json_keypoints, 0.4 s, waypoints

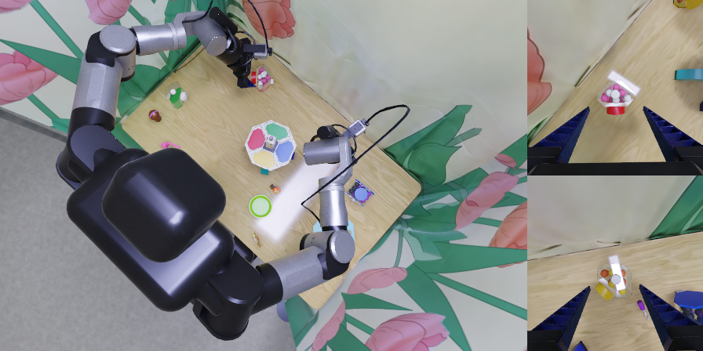R 537 -181 76, 50 -7 -86, -13 -99 0, 92. L 520 220 86, 32 -39 -86, -77 -64 0, 102. Camera 157 -153 1235, 9 8 -99, 68 -73 0
{"right": {"points": [476.9, -172.9, 179.3, 544.6, -125.6, 75.8, 529.5, -236.5, 75.9]}, "left": {"points": [481.3, 266.1, 189.7, 472.9, 180.7, 86.0, 566.9, 258.7, 86.0]}}

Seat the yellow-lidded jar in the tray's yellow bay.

{"right": {"points": [498.6, -176.2, 140.2, 566.2, -128.4, 36.6, 550.0, -240.3, 36.0]}, "left": {"points": [481.2, 266.3, 189.5, 472.4, 180.5, 85.7, 567.1, 259.3, 85.7]}}
